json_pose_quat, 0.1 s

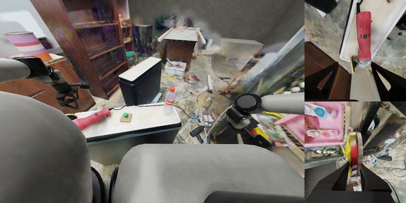R 278 -430 803, 10 -85 -51, -14 50 -85, 28. L 401 493 843, 0 0 -100, -86 -50 0, 87. Base. Camera 63 61 1202, 70 -1 -71, 0 -100 1
{"right": {"position": [0.278, -0.430, 0.803], "rotation": [0.009, -0.085, 0.866, -0.493], "gripper": 0.028}, "left": {"position": [0.401, 0.493, 0.843], "rotation": [0.001, 0.867, -0.497, -0.001], "gripper": 0.087}, "base": [0.000, 0.000, 0.000]}

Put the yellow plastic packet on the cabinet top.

{"right": {"position": [0.302, -0.385, 0.814], "rotation": [0.036, -0.137, 0.892, -0.429], "gripper": 0.016}, "left": {"rotation": [0.002, 0.867, -0.498, -0.001], "gripper": 0.088}}
